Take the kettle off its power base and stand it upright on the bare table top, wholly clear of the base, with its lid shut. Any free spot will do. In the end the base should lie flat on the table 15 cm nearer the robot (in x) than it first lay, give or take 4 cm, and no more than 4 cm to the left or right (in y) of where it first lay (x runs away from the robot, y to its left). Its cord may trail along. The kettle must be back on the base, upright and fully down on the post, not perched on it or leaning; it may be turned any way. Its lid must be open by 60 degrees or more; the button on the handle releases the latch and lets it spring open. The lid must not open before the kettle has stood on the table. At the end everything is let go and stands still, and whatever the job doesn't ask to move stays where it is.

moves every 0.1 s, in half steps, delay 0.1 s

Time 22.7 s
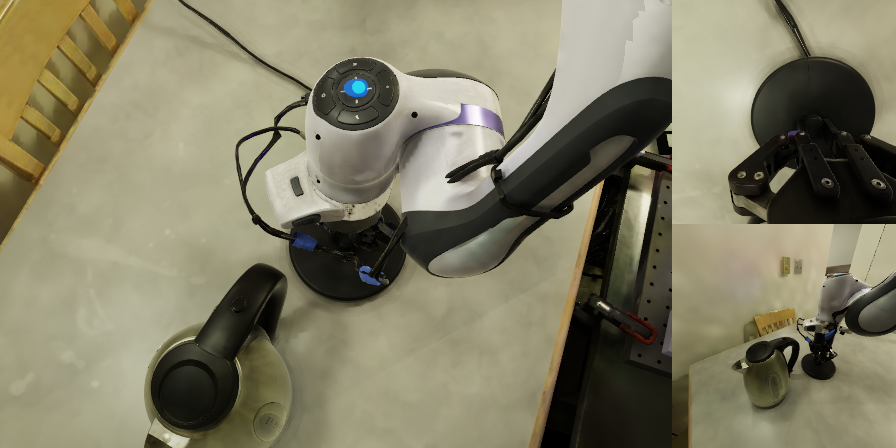C569 R501698319500600499588500453026e583551318

R496500503499498502518
R496500503500498500510
hold
hold
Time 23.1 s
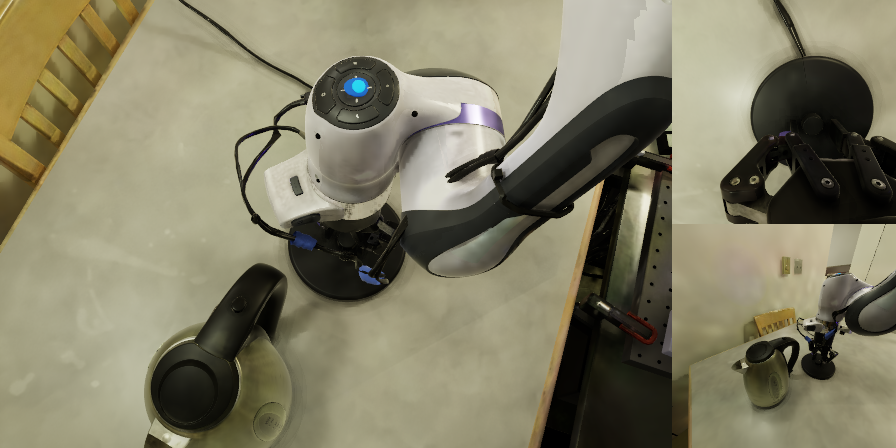C569 R501698319500600499588500453044e583551318

hold
hold
hold
hold
hold
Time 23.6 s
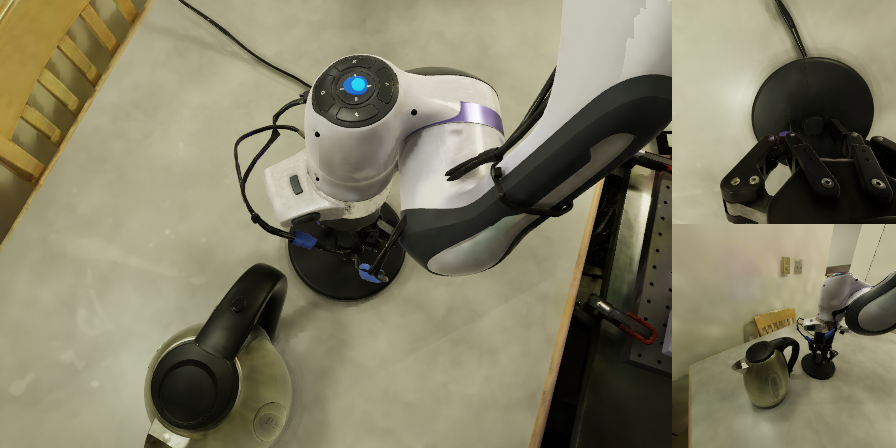C569 R501698319500600499589500454044e583551318

R498486499498500499510
R498468499498500499510
R491422491499502502520
R486382481499502502514
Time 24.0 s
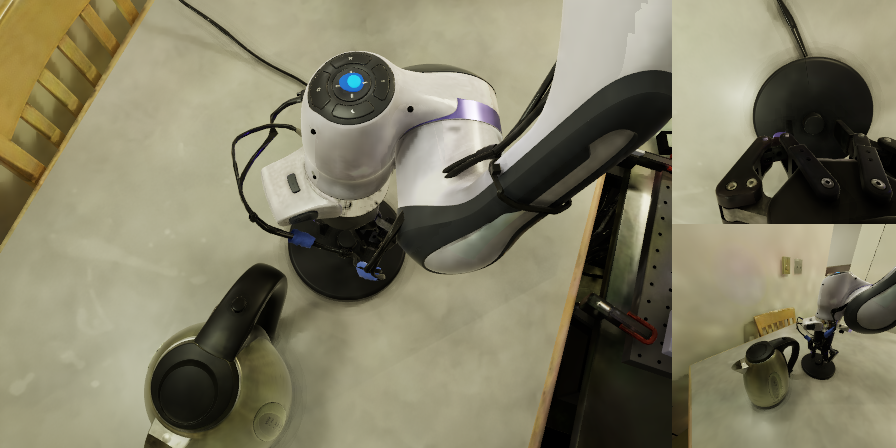C569 R500696319501600499589499454055e584550318

R481352469499502502520
R477338458499502502510
R471342445497502501516
R462352436498502499507
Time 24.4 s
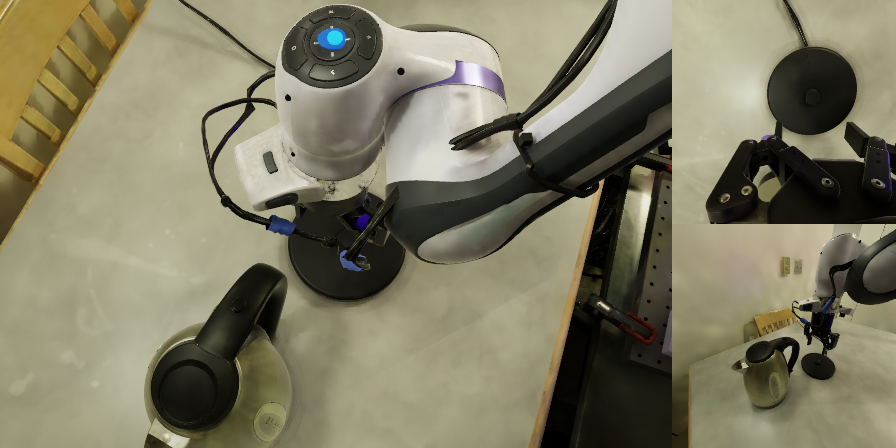C569 R496676315500600500589500455077e592543315

R446374420498504499510
R432392408
R419418394498506499500
R411436387498506499500
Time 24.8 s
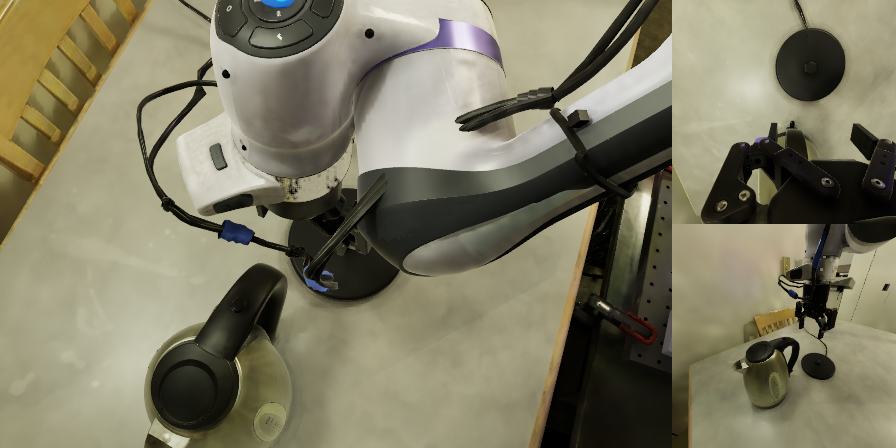C569 R488655305500600501590500456087e596540311

R418462405498506499500
R429484427498506499500
R449502460501506498500
R465512481501506498500
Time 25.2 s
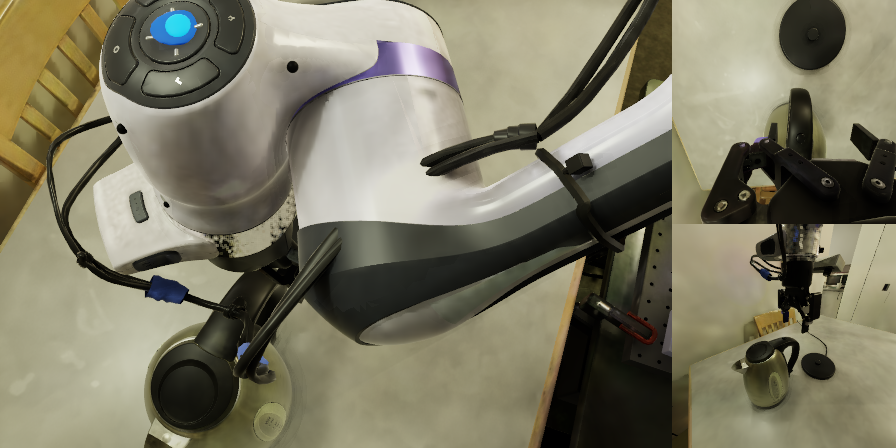C569 R479646291500600499590500456087e592542308

R477514492501506498500
R485512494500506500500
R488508493
R489508494
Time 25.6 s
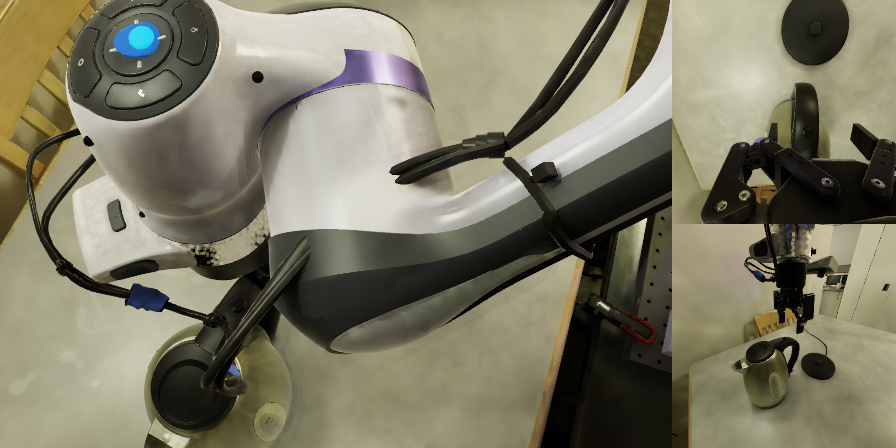C569 R477647290500600499589499455087e589544308

R491506495
R494506494
R495504497
hold
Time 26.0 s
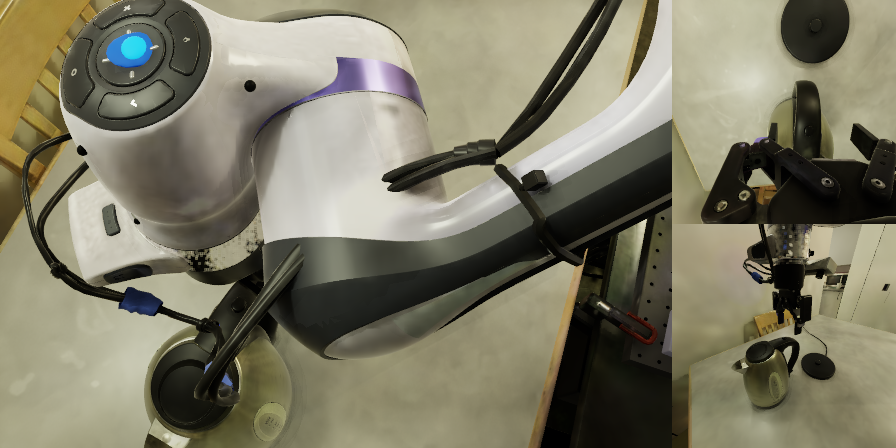C569 R476648289500600499588499453087e588545308

hold
hold
hold
hold
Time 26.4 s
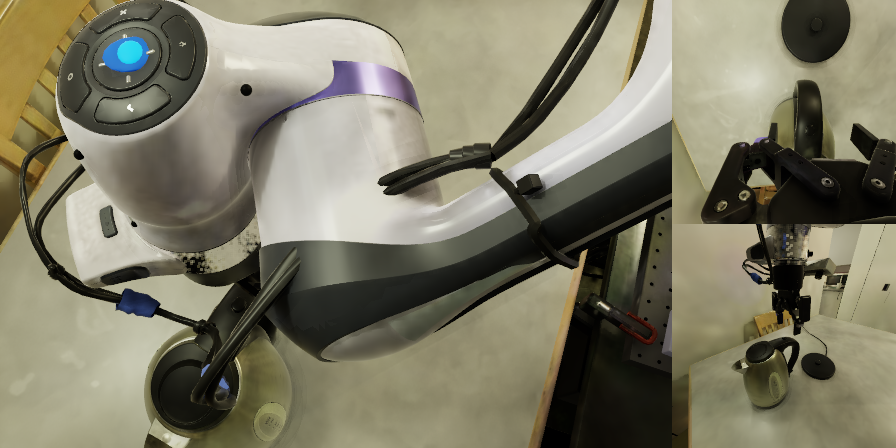C569 R475648289500600499588499453087e588545308

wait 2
R497514489
R491528479
R482552463
R470570451
R468570455
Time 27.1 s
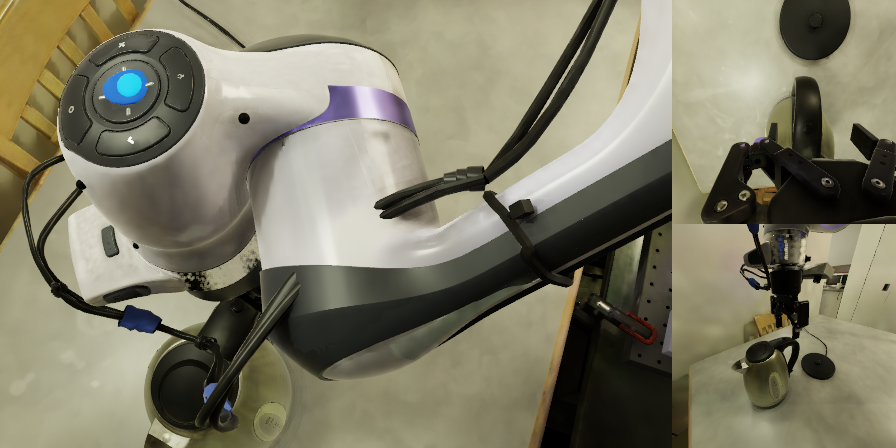C569 R475651286501600500589499454087e586547307

R468562462
R475538479
R480518491
R485504499
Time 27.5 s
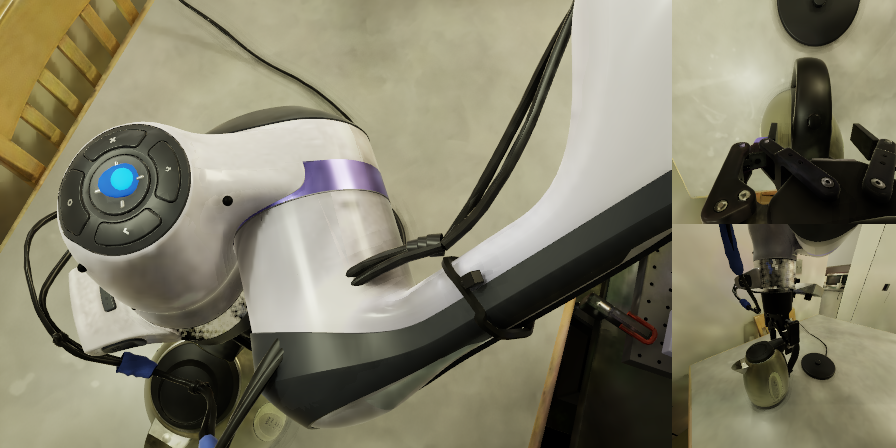C569 R472660281501600500589499454087e581551305

R488498500
R491498500
R494500499
R494502499
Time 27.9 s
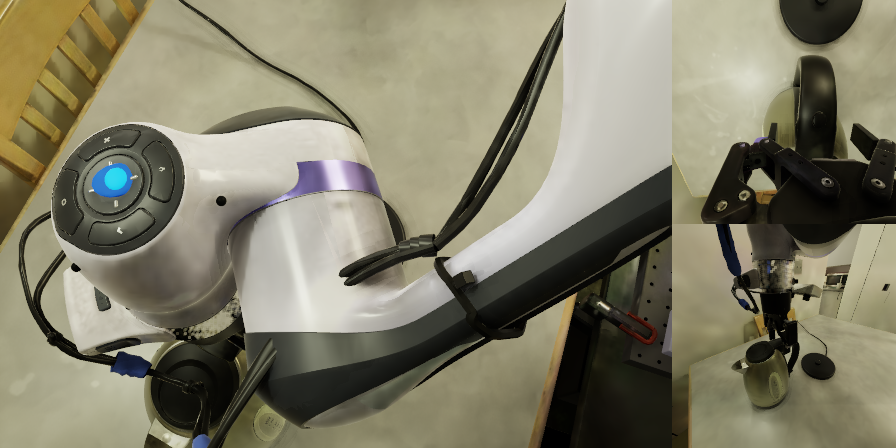C569 R471660281501600500589499454087e580552305

R496502500
hold
hold
hold
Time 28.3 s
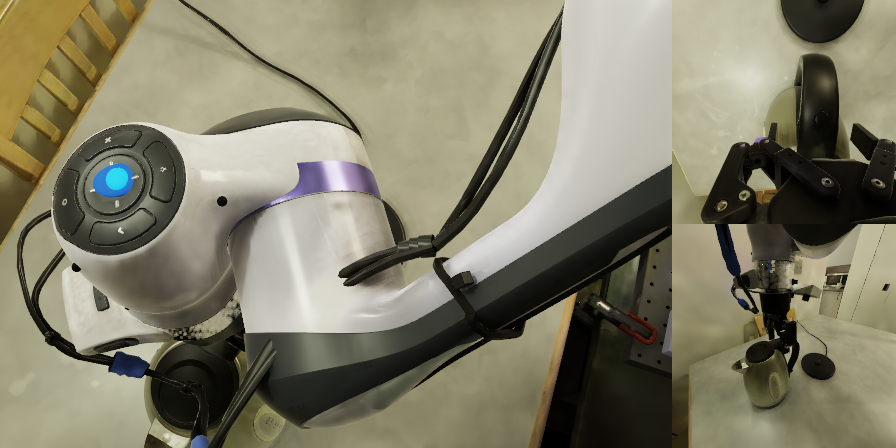C569 R471660281500600499588500453087e580552305

hold
hold
R500500500500500500460
R500500500500500500460
R500500500501500498460
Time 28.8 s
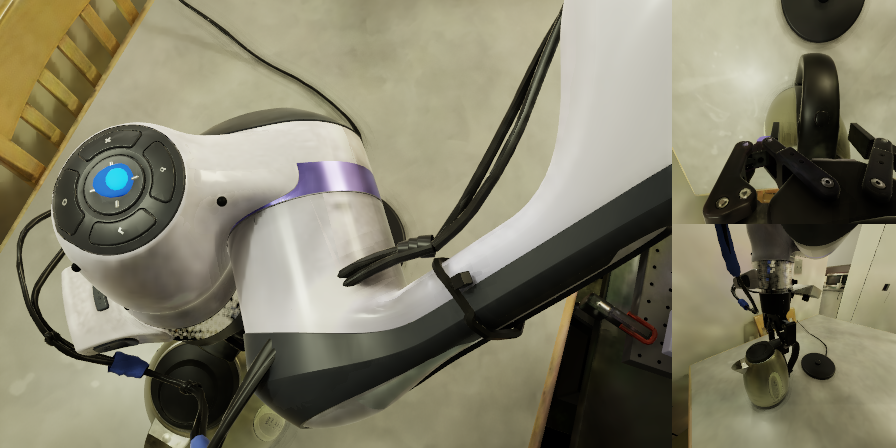C569 R471660281500600499588500453078e580552306

R500500500501500498460
R503500499501500498460
R503500499501500498460
R504502500501500498460
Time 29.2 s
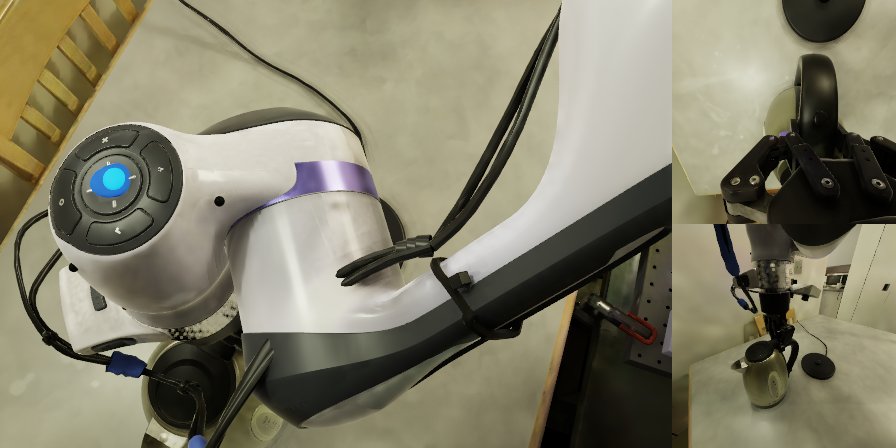C569 R470660281500600500588500453043e580552306

R504502500501500498460
R504502500501500498460
R504502500
R504502500
R504502500
R504502500
R505490498
R505478498
R506444501
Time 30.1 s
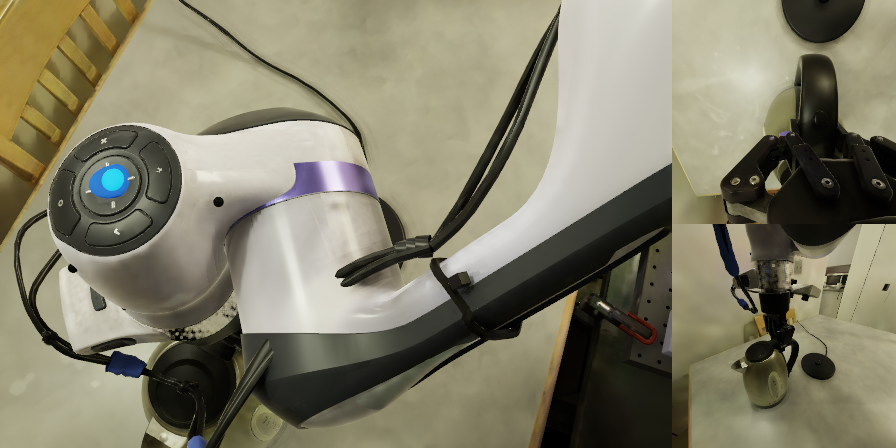C569 R470660281500600500588500453043e580552305

R507410504
R523388533
R537370557497500505490
R563386589496500507490
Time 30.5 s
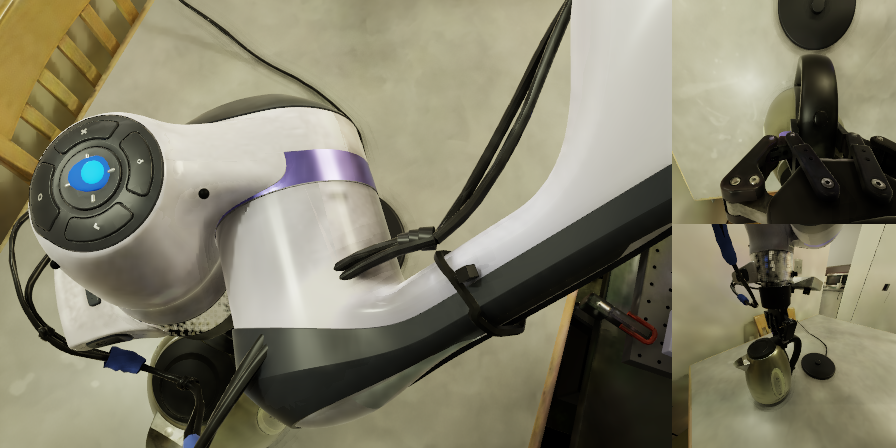C569 R472655283503600502588498453043e582551306

R587410612494498506490
R608434623493498505490
R614450624493498505490
R613456622492498510490
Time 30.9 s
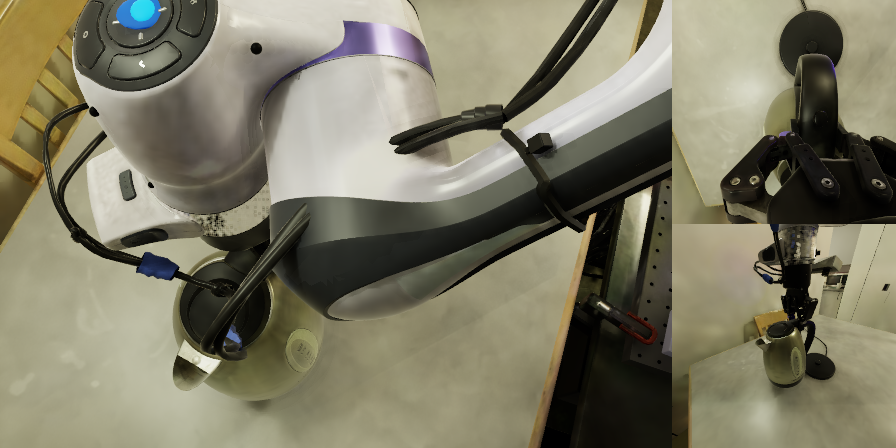C569 R481647300505600502588497452043e592543309

R609456617493496512490
R606454615495496513490
R604452614495498513490
R588474597495498513490
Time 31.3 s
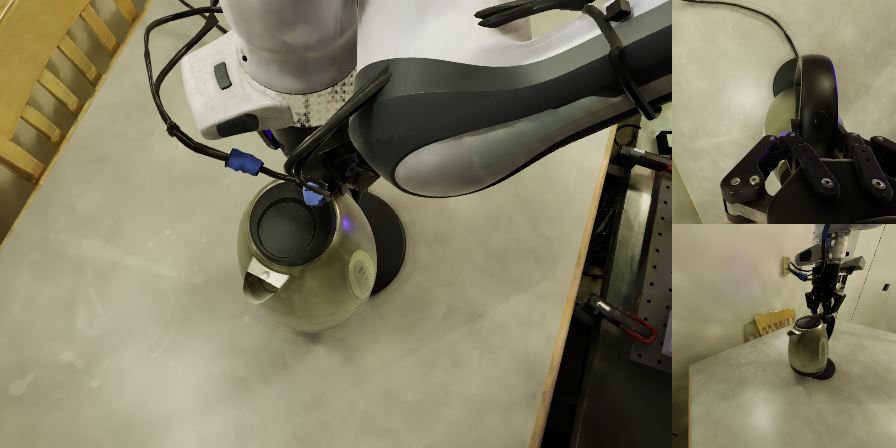C569 R496646320506600501588495452043e603536312

R572496576494498515490
R544510540494498515490
R523512513495498513490
R506496497495498513490
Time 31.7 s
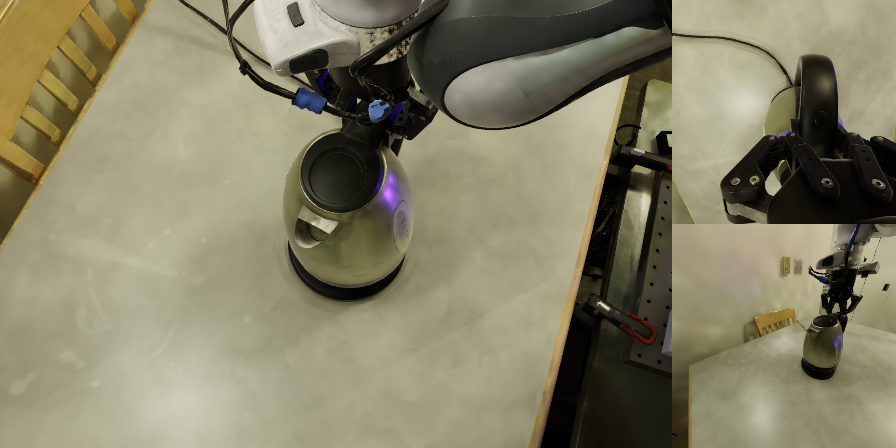C569 R508651332506600501587495452043e610533312

R497480494497498514490
R491470495497498514490
R489468496497498514490
R491468495495498513490
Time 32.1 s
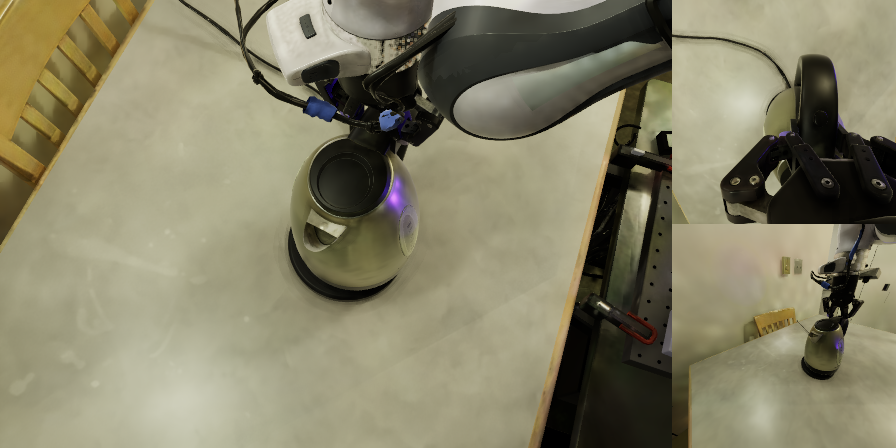C569 R508652332505600501587496452043e610533312

R491468495495498513490
R496470498497498510490
R502474501498498508490
R505484503
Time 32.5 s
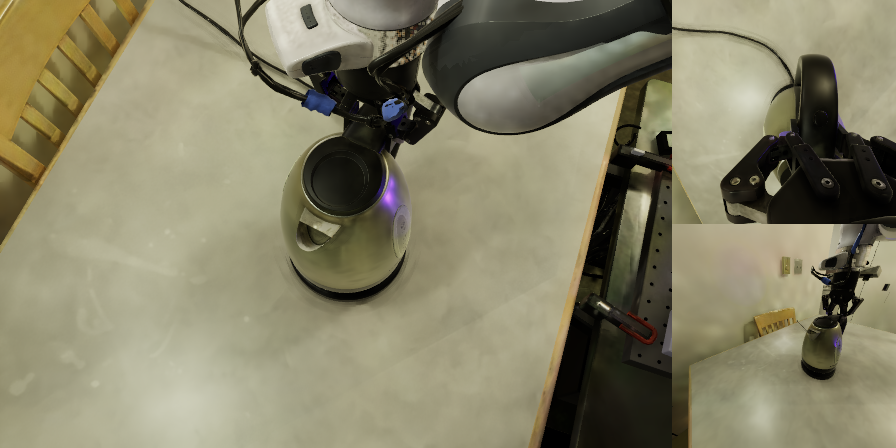C569 R507649331500600499588499453043e613533312

R504494502
hold
R498506499
R496506498
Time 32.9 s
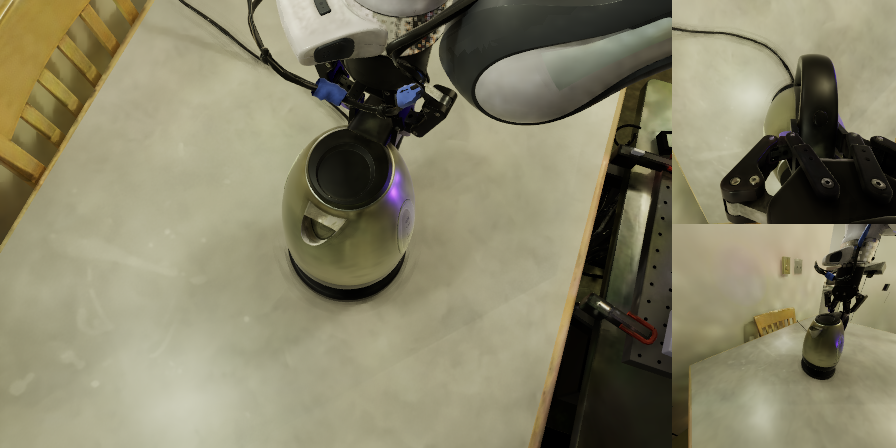C569 R508648332499600499588500453043e615532311

R494504499
R493502501
R493502501
R495502502
R495502502
R495502502
R496510500
R496516500
R496524500
